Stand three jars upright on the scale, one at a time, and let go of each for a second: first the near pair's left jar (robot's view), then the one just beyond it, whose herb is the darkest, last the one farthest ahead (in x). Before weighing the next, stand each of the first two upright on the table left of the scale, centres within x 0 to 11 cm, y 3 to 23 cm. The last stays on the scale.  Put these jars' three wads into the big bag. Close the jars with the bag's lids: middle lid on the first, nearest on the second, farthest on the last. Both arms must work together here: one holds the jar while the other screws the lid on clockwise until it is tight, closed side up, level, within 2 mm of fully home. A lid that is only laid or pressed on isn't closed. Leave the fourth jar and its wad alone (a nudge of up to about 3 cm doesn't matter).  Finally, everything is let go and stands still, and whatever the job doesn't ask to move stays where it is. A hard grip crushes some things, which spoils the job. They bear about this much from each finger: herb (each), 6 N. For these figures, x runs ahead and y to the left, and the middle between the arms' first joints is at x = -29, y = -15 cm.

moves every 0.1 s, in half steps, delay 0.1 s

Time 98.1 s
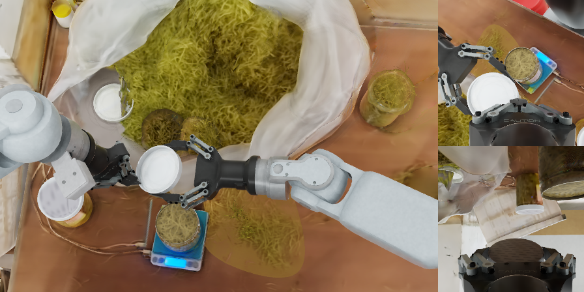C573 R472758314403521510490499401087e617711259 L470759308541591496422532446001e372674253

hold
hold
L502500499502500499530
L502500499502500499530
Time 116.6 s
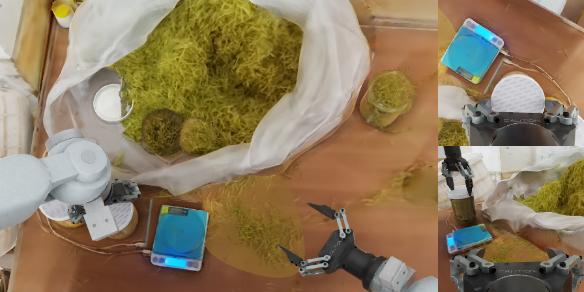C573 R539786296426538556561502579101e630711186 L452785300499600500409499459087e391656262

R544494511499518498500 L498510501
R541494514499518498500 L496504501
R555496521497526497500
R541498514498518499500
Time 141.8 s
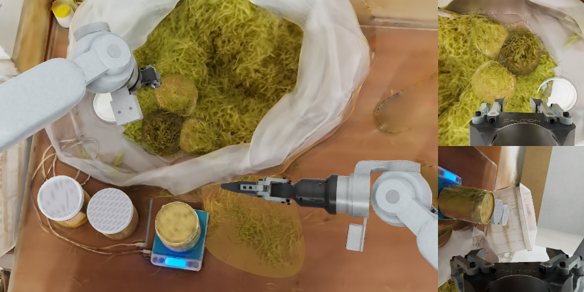C573 R505753305403521510477406476101e631711228 L466783364510596525406517470038e403672286

R498498494581482494500e500490500 L433502488497480511500e478504487
R497494497561486497500e499486502 L450500490498484509500
R499498496560486493500 L450504492498486509500
R497498497568484493500 L444508492498484509500
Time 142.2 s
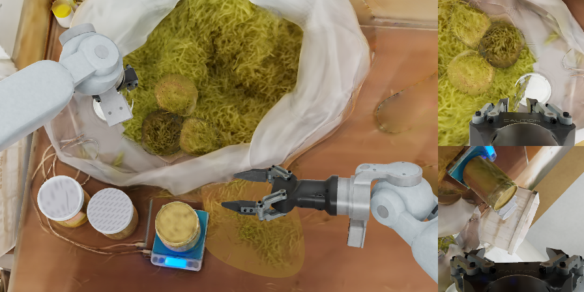C573 R505753304403521510478434428101e631710228 L454783362500597525409510459031e400672283

R497494495561486495500 L444510492498484509500
R499498496532492498500 L471504493499492504500
R499498496527494499500 L478504495499494504500
R499500498532492498500 L474504496499492504500
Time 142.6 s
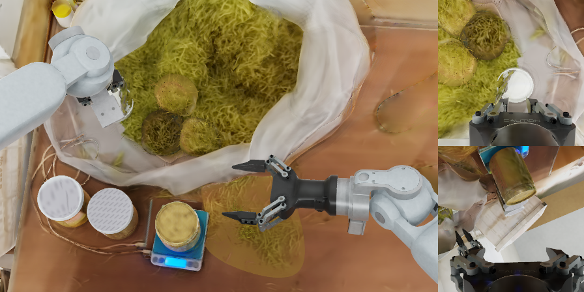C573 R505753304403521510483465408101e631711228 L445785361492597524413505451031e398672282

R499498498531492498500 L474504494499492504500
R500498500526494497500 L479502497499494502500
R500498500520496499500 L483502496499494502500
R500498500516498500500 L485502498
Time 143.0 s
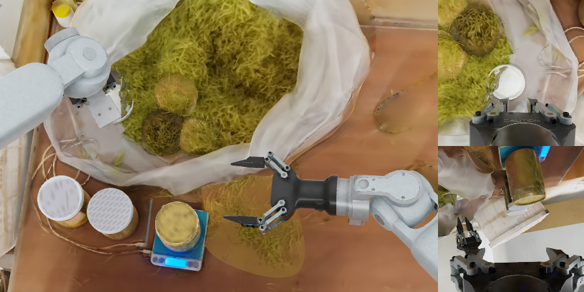C573 R505753304403521509488485402101e631711228 L441786360488597522415502447031e398672282

R499500498514498498500 L487502497501496502500
R499498498514496498500e501490502 L487502499
R499498498516496498500e499490504 L489502497499496502500
R499500498514496498500 L489502497
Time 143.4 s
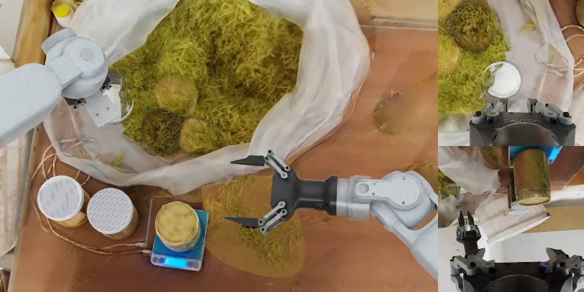C573 R505753304403521509489495401101e631710228 L438786360486597522417501444031e398672282

R499498498506498500500 L494500500
hold
hold
hold
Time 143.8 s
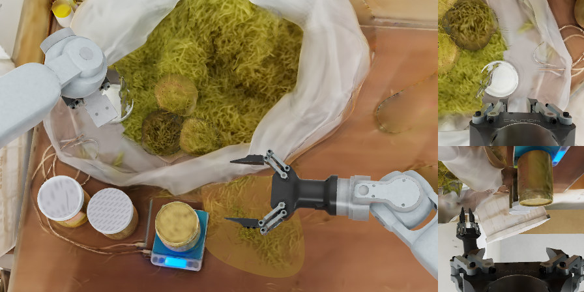C573 R505753304403521509491500400101e631710228 L437786360486597522417500444031e398672282

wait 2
L501526496
L504554491
L506568484
L509556487
L508536492
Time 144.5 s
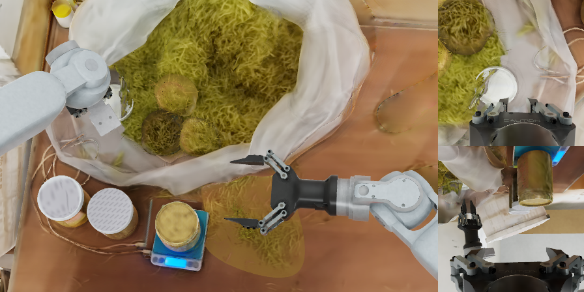C573 R505753304403521509491500400101e631710228 L437796359485597522418500443031e398676284

L505530497
L504530499
L500528500
L501518502
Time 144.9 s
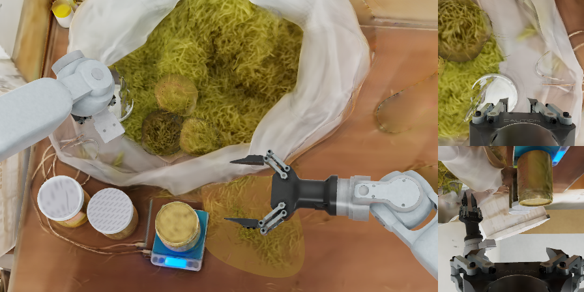C573 R505753304403521509491500400101e631710228 L438802358486597521417500443031e399679286

L501514504
L502514506
L501514504
L501512504
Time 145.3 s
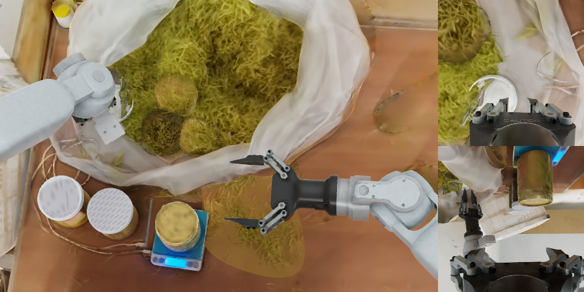C573 R505753304403521509491500400101e631710228 L437806358486597521418500443031e400680288

L501512504
L499512504
L501508504
L502504501500500500494
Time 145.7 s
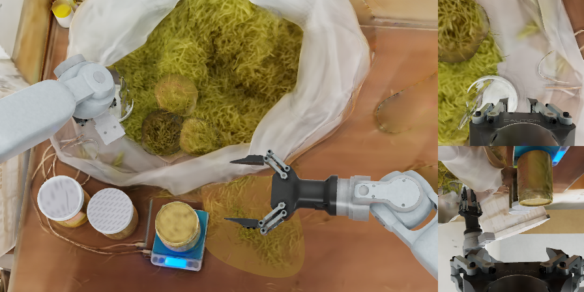C573 R505753304403521509491500400101e631710228 L437808359485597521418500443031e400681288

L504500501500500500494
L504500501500500500488
L502500501502500499488
L502500499500500500488
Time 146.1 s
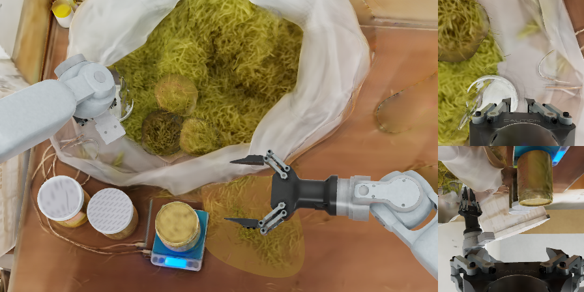C573 R505753304403521509491500400101e631710228 L437808359485597522418500443021e400682289

L503502497500500500490
L502500499500500500492
L502500499500502500494
L502500499500502500495
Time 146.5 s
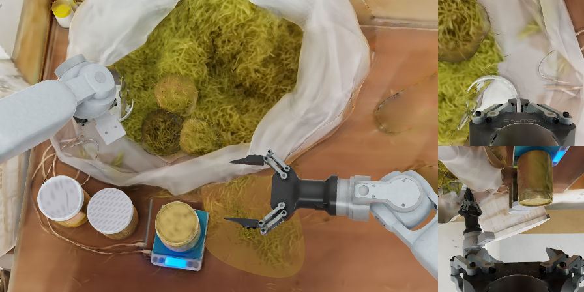C573 R505753304403521509491500400101e631710228 L437808359485597522418500443004e400682289

hold
hold
hold
hold
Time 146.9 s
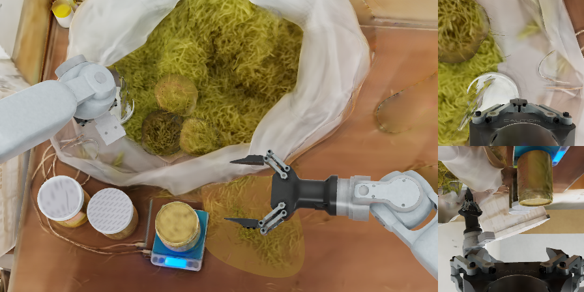C573 R505753304403521509491500400101e631710229 L437808359485597522417500444001e400681288

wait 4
R486500510 L501484498
R472502518 L503466495
R464502522 L506446490499498496500
R467502523 L509434485
R479500516 L506454490501500496500
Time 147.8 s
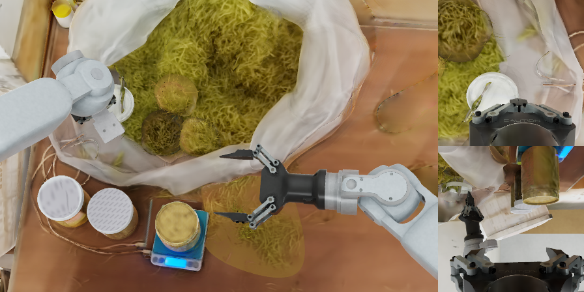C573 R500753307403520509491500400101e630710234 L438800358486597521418501443001e399678286

R483500515 L509458487501502496500
R478502518 L509446479498500494500
R477502516 L511446485
R479502516 L515452478500502492500
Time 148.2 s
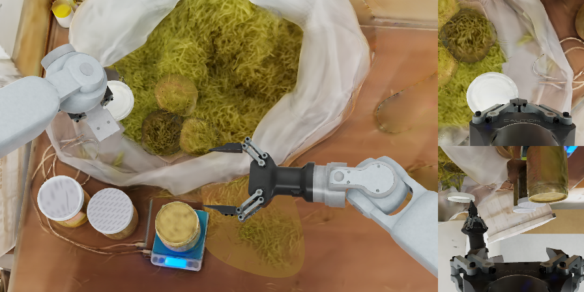C573 R495753309403520509491500400101e628710239 L440789355489597522417504444001e395673280

R476500519 L520448466497502488500e463492462
R477500516 L519448470499500490500
R490500509 L523452467499500490500
R499502504 L526452458499502488500
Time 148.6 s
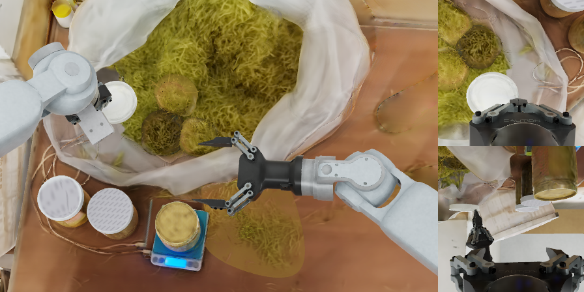C573 R491753312402520509491500400101e626710244 L443779349496598521418509444001e389671274

R501502504 L524454465499502488500
L526462458499502488500
L531464451499502488500
L531468453499502490500
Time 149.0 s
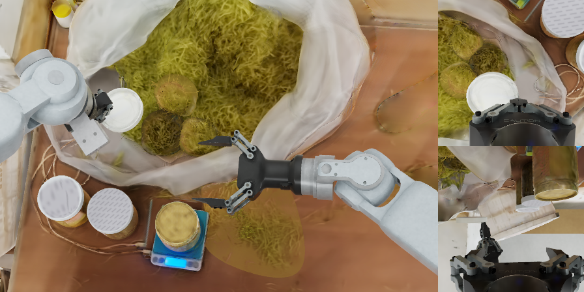C573 R491753312403520509491500400101e626710244 L449771341505598520418516445001e383670266

L533474450499502490500
L535476443499500488500
L538476439499502488500
L524486459498502492500
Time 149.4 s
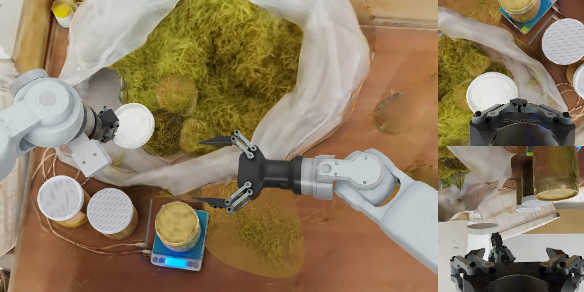C573 R491753313403521509491500400101e626711244 L456765331513597520419522445001e379670260

L526490458498502494500
L532486448500500492500
L536484441499502490500e476520479
L524490459498502492500e482520486
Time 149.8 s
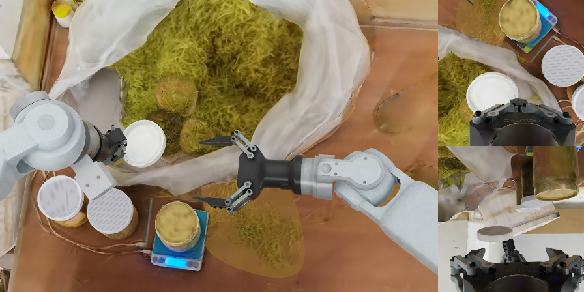C573 R491753313403521509491500400101e626711244 L462762321519596520420526446001e376671256

L520494466498502494500
L519494470500500494500
L520492472
L517492477499500496500
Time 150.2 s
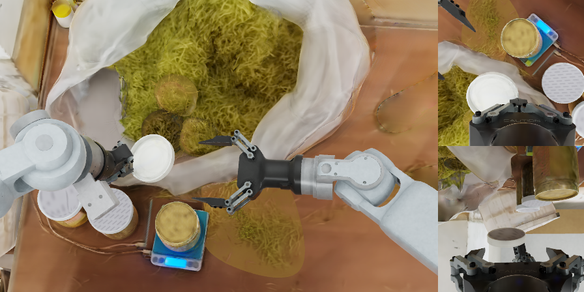C573 R491753313403521509491500400101e626711244 L466761314523596519421529446001e373674254

L514494482
L509494485501500496500
L507494488
L508496490
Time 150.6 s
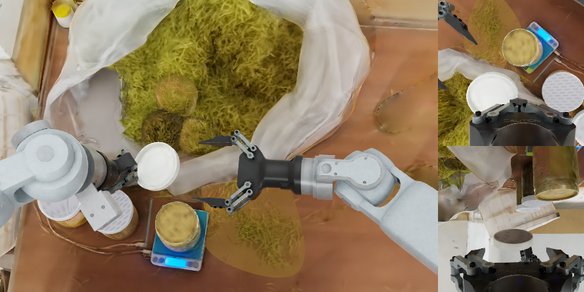C573 R491753313403521509491500400101e626711244 L468760310525595519422531446001e372674253

L510496491499500498500
L508496490
L506496492499500498500
L505496495
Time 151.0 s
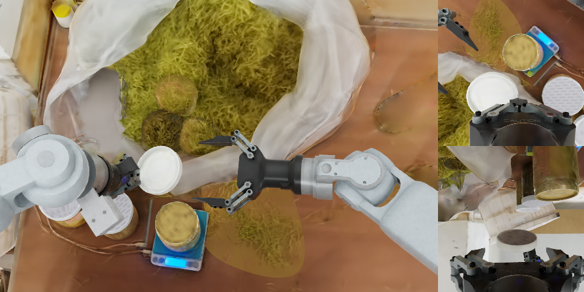C573 R491753313403521509491500400101e626711244 L469760308526595518422532446001e372674252

hold
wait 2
R483506496
R466510494
R456512489
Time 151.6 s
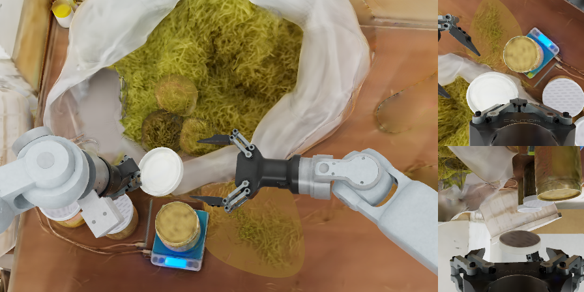C573 R489754313403520510490500401101e625711246 L470760308526595518422532446001e372674252

R456512491501498502500
R457512493
R464510495
R470506495e484490527
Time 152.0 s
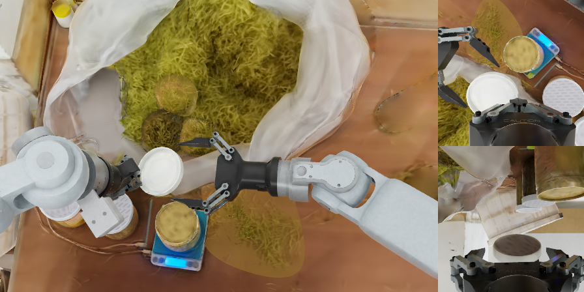C573 R480756313402520510490500400101e622712252 L470759308526595518422532446001e372674252

R483504498e490486517
R485502500
R486502502
R485502500
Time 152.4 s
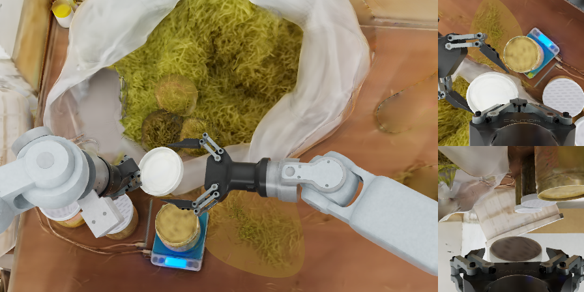C573 R476757312402520509491500400101e620711256 L470759308526595518422532446001e372674252

R490504501
R490504501
R488502501
R488502501
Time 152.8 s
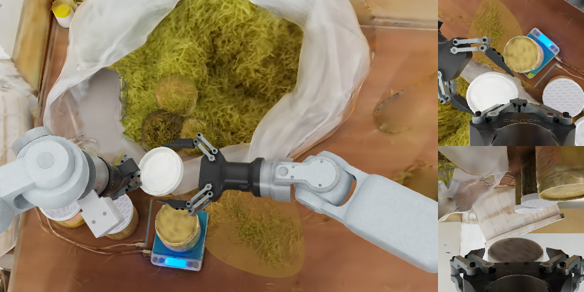C573 R474757313402520509491500400101e618712258 L470759308526595518422532446001e372674252

R494500500500500500494
R500500500500500500494
R500500500500500500488
R499500498500500500488
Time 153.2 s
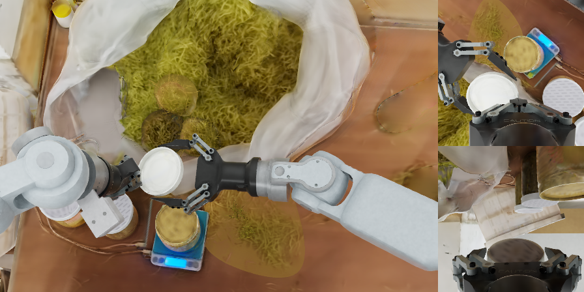C573 R473758313402520509491500400095e618712259 L470759308526595518422532446001e372674252

R499500498500500500488
R499500498500500500488
R499500498500500500488
R499500498500500500494
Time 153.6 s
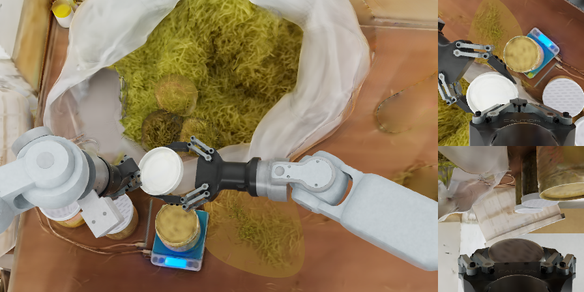C573 R473758313402520509490500400087e618712259 L470759308526595518422532446001e372674252

R499500498500500500494
R499500498500500500494
R500500500500500500504
R500498500
hold
L500500500500500500530
L500500500500500500530
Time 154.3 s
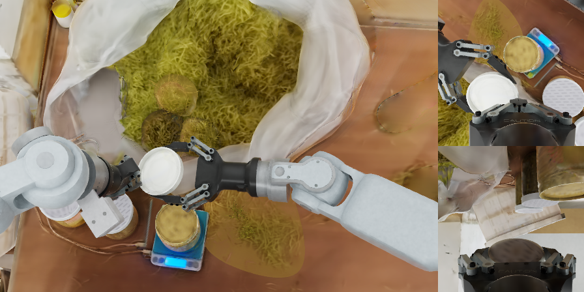C573 R473757313402520510490500400087e618712259 L470759308526595518422532446003e372674252

L500500500500500500523
L500500500500500500506
hold
hold
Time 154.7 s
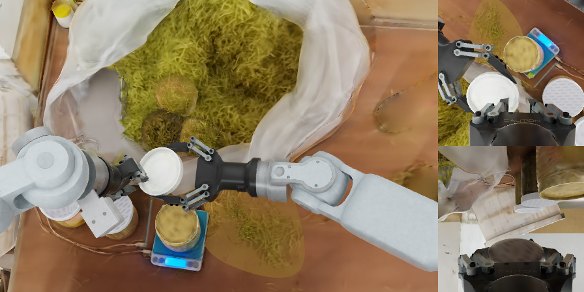C573 R473757313402520509490500400087e618712259 L470759308526595518422532446029e372674252

hold
L493474496
L485446489
L486450493500496500540
L490470494498492501540
R500500500456510505500 L491482490495488505540
